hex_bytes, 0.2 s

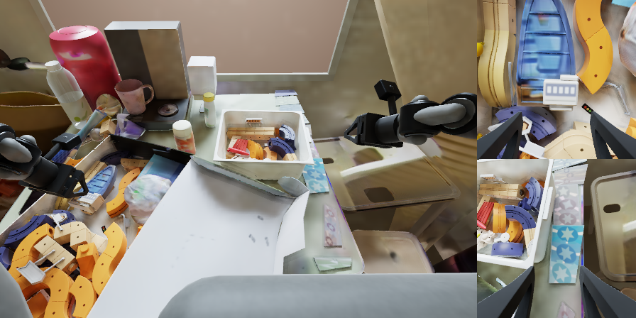R 298 384 462, -25 71 66, 96 24 11, 40. L -414 481 363, 7 95 29, 97 0 -23, 59. Base. Camera 608, 0 71 70, 100 -1 0

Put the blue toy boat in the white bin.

8008008008008008008987778048EA7DF7BC83E559800800800
